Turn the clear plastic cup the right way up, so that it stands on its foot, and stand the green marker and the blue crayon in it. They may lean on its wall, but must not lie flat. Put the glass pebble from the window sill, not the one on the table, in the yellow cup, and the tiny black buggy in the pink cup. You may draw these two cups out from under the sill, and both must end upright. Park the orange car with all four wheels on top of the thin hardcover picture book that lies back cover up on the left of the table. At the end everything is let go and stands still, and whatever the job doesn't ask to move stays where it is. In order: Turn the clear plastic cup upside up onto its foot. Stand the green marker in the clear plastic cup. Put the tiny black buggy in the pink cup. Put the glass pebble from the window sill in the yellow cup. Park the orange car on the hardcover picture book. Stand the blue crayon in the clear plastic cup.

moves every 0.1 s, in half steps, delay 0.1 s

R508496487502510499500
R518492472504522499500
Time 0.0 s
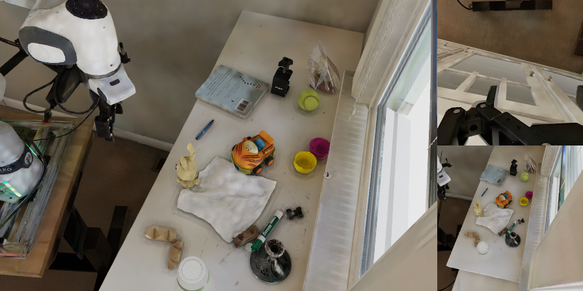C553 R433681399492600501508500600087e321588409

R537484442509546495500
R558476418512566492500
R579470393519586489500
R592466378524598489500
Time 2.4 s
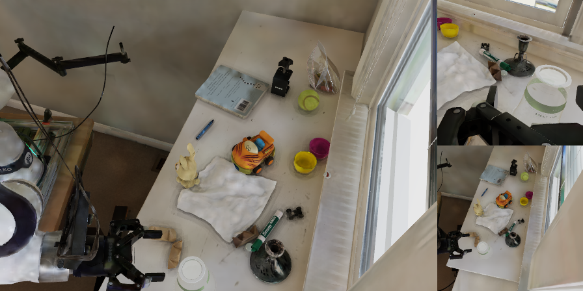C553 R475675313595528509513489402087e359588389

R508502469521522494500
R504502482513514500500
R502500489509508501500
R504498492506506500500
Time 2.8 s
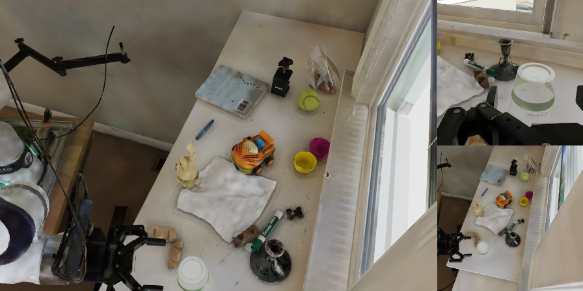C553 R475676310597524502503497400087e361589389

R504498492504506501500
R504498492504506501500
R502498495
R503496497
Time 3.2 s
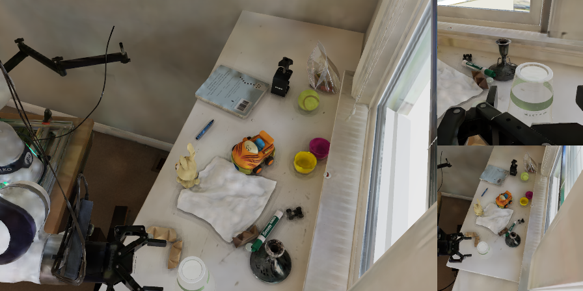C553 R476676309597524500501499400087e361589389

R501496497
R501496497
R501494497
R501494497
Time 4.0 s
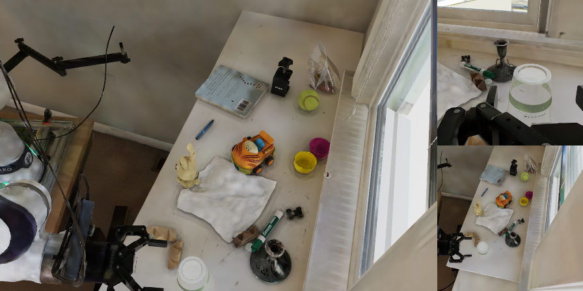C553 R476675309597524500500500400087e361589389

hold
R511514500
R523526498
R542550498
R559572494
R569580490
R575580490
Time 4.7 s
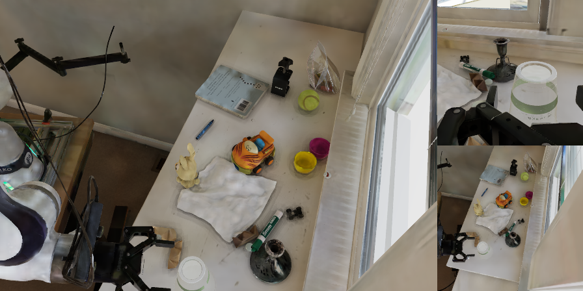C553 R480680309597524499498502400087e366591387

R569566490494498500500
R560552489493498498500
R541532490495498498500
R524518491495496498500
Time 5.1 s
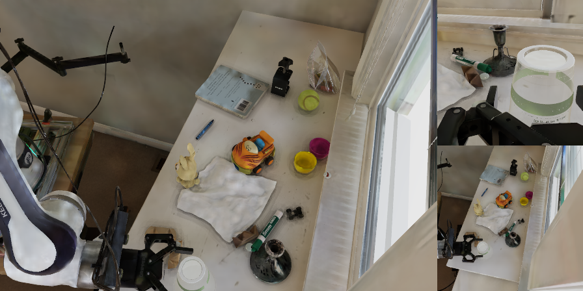C553 R488689309597526498498502400087e375595384

R514508491495496498500
R509504495494496496500
R507504495495496498500
R505506496495498498500
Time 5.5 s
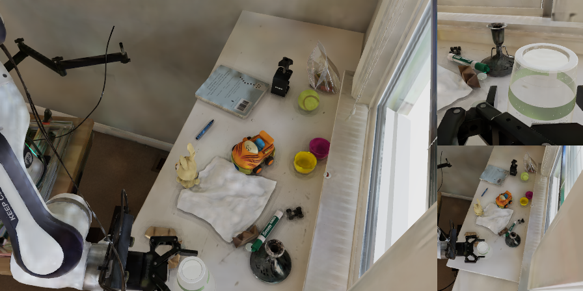C553 R490690308597526498498502400087e377596384

R504508494
R502506495
R503504497497498499460
R502500499499500498460
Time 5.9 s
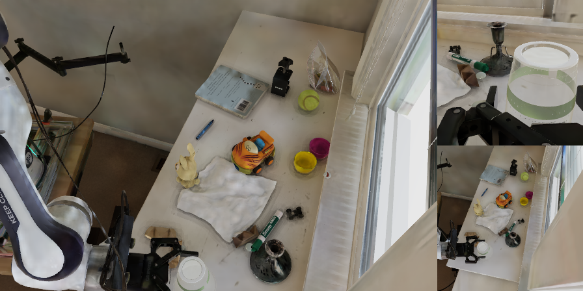C553 R491690308597525499499500400086e378597383

R503498501500500500460
R501498502500500500460
R501476502500500500460
R499454503500500500460
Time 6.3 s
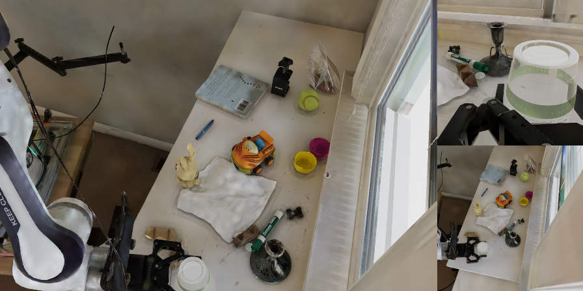C553 R491690308597524499499500400073e378597383

R499440503500500500460
R494430506
R490448508
R488468508505500507490
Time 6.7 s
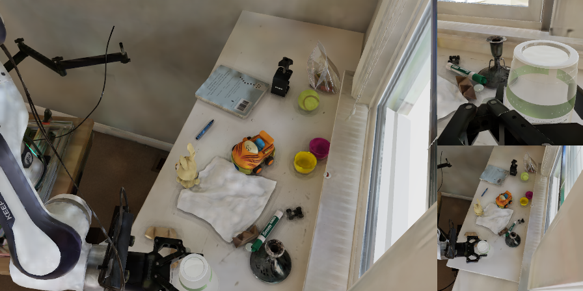C553 R492683307598522499499498400073e377596384

R488486508505500507490
R488496508505500507490
R488500508505500507490
R490500508505500507490
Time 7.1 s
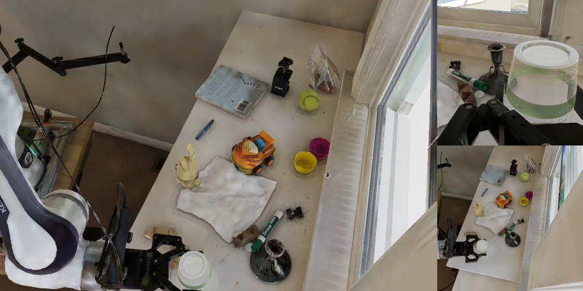C553 R492681307598522499499498400073e375595385

R490498508504502505490
R492496507
R494496508
R494500508
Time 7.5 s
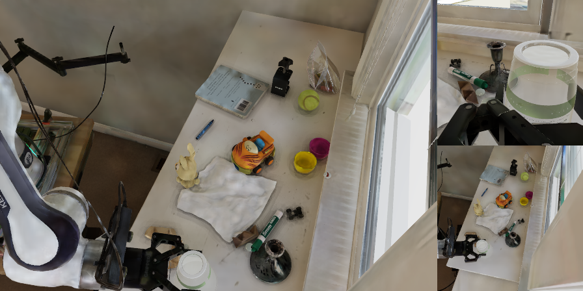C553 R492680307597524499499499400073e374594385

R496502506
R497502503
hold
hold
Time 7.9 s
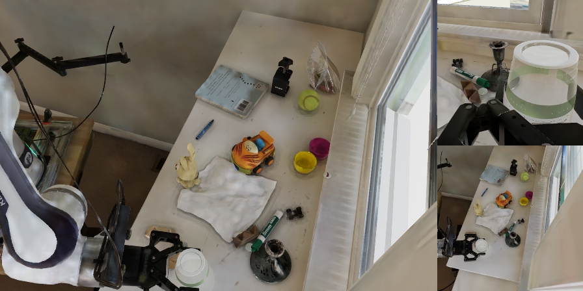C553 R491680308597525499499500400073e373594386

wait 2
R497498499489498498490
R493494498478496497490
R483488500451492494490
R472484499433490492490
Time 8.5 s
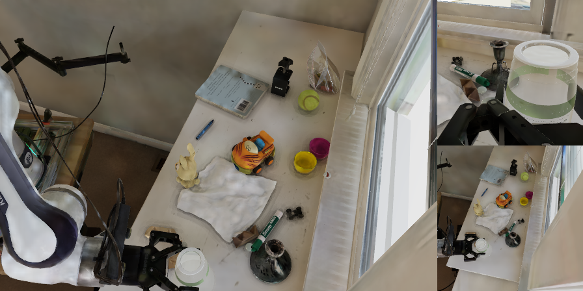C553 R491680308597525499500494400073e373593386

R460476500411490489490
R453470500397488486490
R449466501388486483490
R448466504383486482490
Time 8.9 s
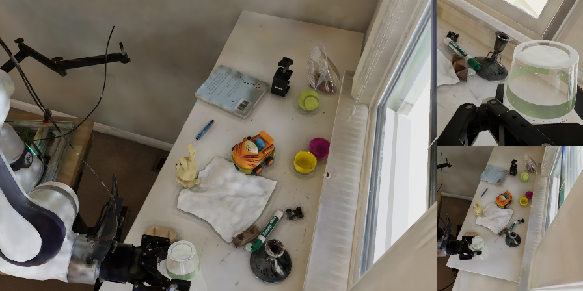C553 R487679308597522496505459409073e370592387

R446470502379488484490
R448472502379490484490
R448476502378492484490
R449478499378496484490
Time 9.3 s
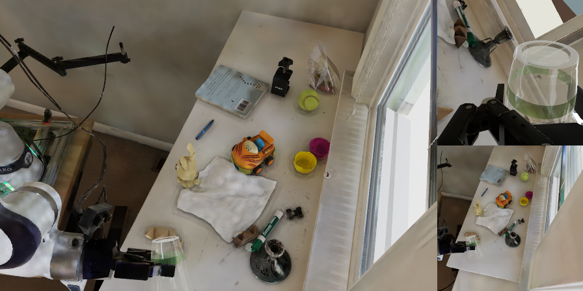C553 R479675309599512494508411456073e364590388

R448484497376500485490
R448488497376502487490
R448494497376504487490
R449496495376508487490
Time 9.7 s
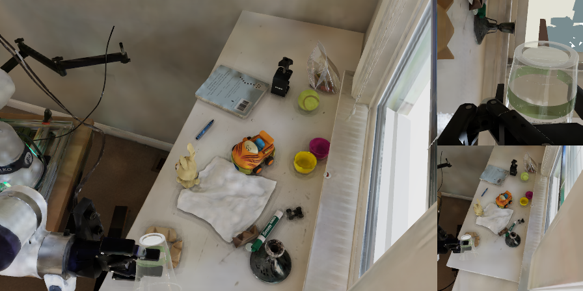C553 R472675310600503493504401515073e362589388

R449502493376510485490
R450506490376514485490
R451514488376514485490
R453520487374516486490
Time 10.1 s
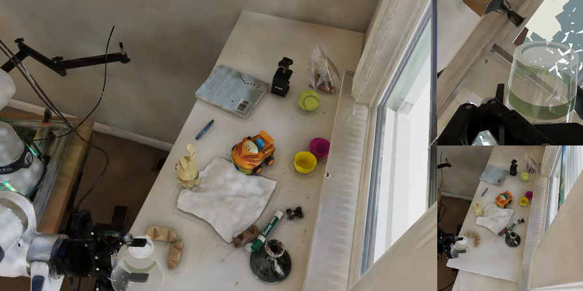C553 R465675312599492493500428569073e361590386

R456524484383516487490
R460526482390516488490
R472546482411514489490
R481566483432510493490
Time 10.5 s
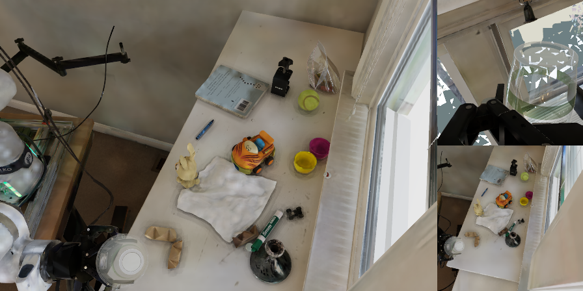C553 R458677312598483494502476597073e366592382

R491574482456508495490
R501572478471506496490
R506548475482504496490
R510526473486504496490
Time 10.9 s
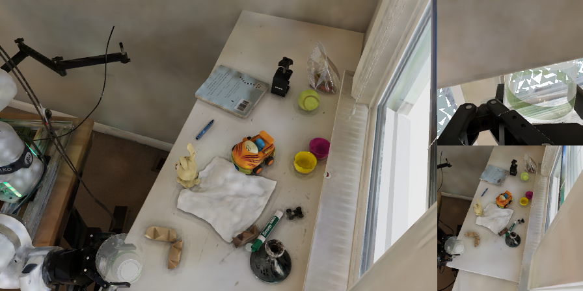C553 R456686313598480495504494600073e373597377

R507508472488504496490e533524484
R505498473490504495490e526518489
R504496475490504495490
R505498477490504495490
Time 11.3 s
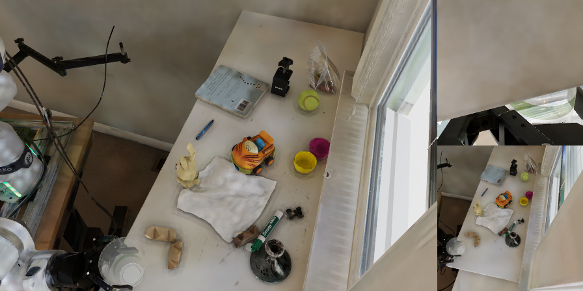C553 R456689312598480495504496600073e377600375

R505506483490502497490
R503512490493500498490
R502512495496500499515
R501506497498500501515
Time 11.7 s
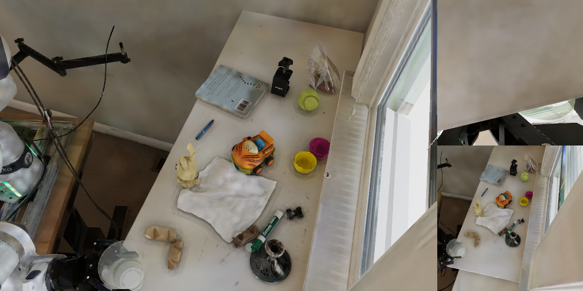C553 R457689310598478495505499600073e379601374

R501502497500500500515
R501498497500500500509e511502507
Re511502507
hold
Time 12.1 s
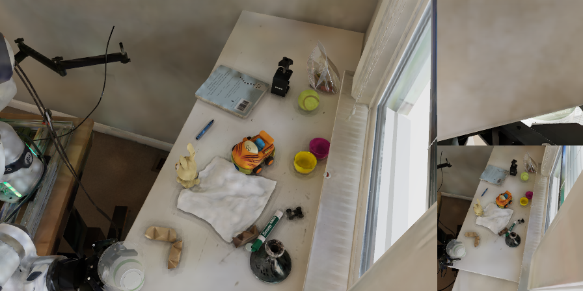C553 R457690310598478495505500600087e380602374

hold
hold
hold
hold
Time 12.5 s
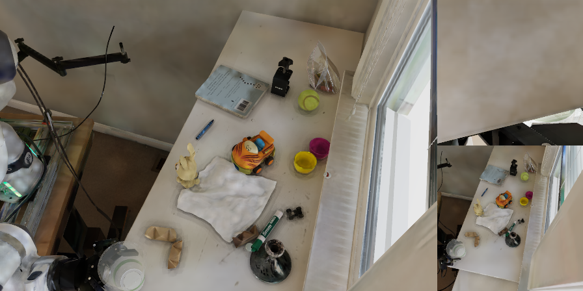C553 R457690310598479496505501600087e381602374

hold
hold
hold
hold
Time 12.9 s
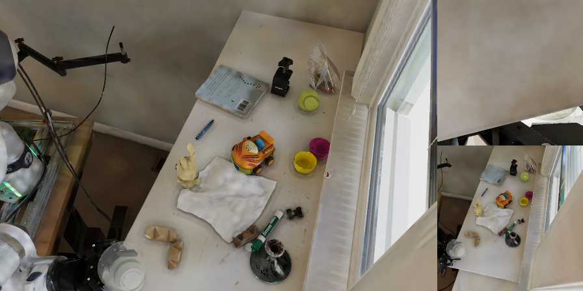C553 R457690310598479495505500600087e381602374

R477492502
R454484502499500504500
R422460507498496513500
R399436515499492522500
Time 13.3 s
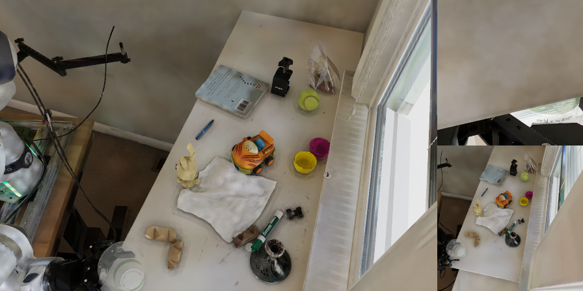C553 R454690309598480496504500600087e379601375

R426396518499482534500
R461366520498474543500
R505352526495470551500
R530352525492470556500
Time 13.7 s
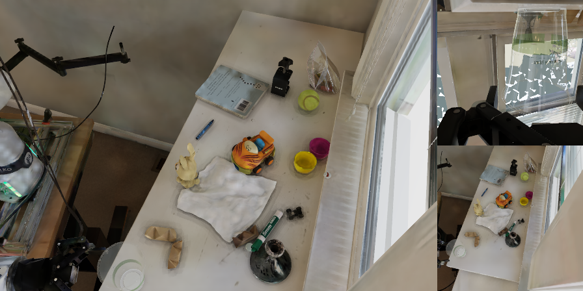C553 R444682309600495504496500600087e366593380

R561382529489478565491
R582414534488488572491
R606456541485498577484
R622488544483506578491
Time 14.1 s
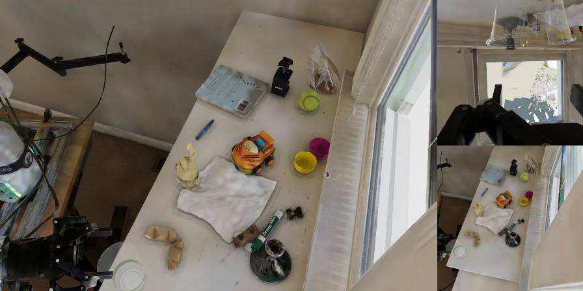C553 R454662313593531519481497598077e343586393

R627510542478508576484
R629522535476508575492
R632532530469502568487
R636538524464496566494
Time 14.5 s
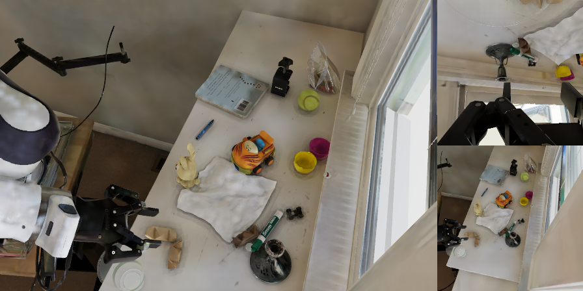C553 R471662323577562515483496599060e345585396

R645548525456482560490
R651554525452472555495
R658560533448458550491
R660564538445446547500
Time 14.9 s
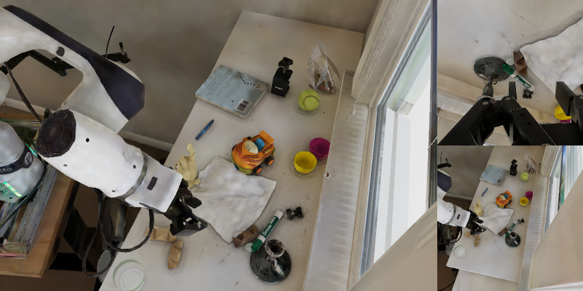C553 R493670334548588505472509596049e365589396

R661566540444438545494
R661564540443434544500
R649554532448440538500
R638544525451442535500
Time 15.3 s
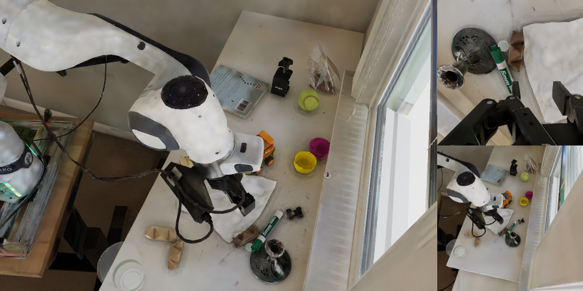C553 R514681345526596493442522579042e388599397

R610528510461454527500
R586514497469462520500
R557498482479474512500
R535484473487484505500
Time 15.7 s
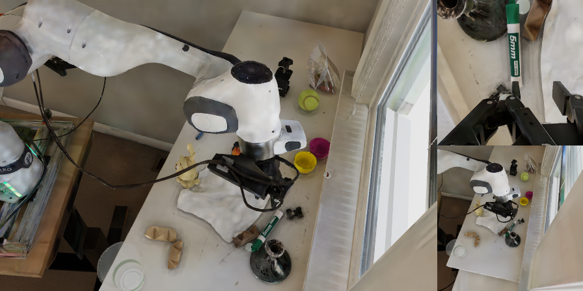C553 R527689352516597482425524562042e403612399

R520476472490488501500
R511474473494492500500
R506476476494492500500
R505478479494492500500
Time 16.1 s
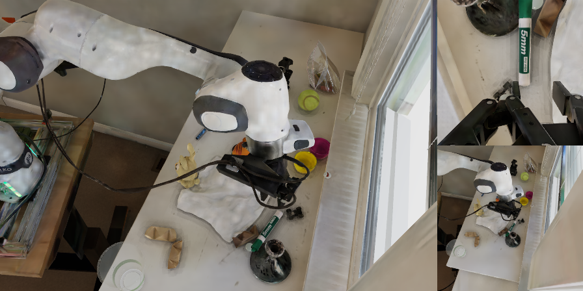C553 R531690351515597478422525558042e406616399

R504484482496494501500
R504492488
R504498494
R504502501
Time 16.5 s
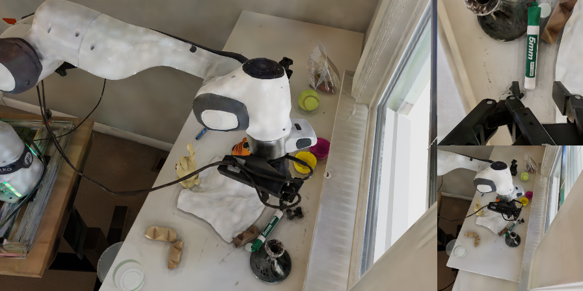C553 R531687348515596477420525555042e407616398

R501504504
R499502504
hold
hold
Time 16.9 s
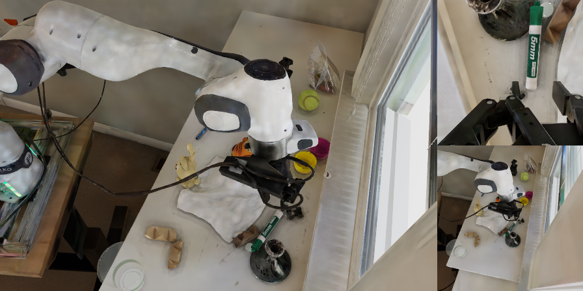C553 R532688348514596477420525554042e407617398

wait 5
R502516499500502500494
R508532497500504500494
R513556493500506500494
R516576490499508498500
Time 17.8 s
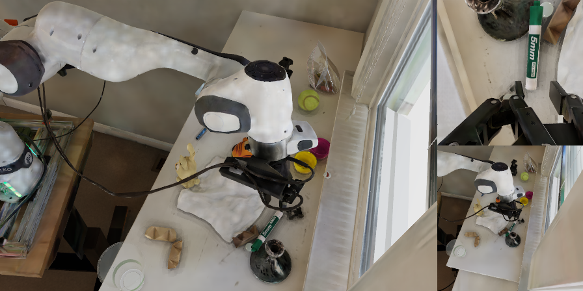C553 R532689348514596477420525555036e408618398

R519576489499508496500
R519568489501506496500
R516544492501504496500
R513522495500504494500
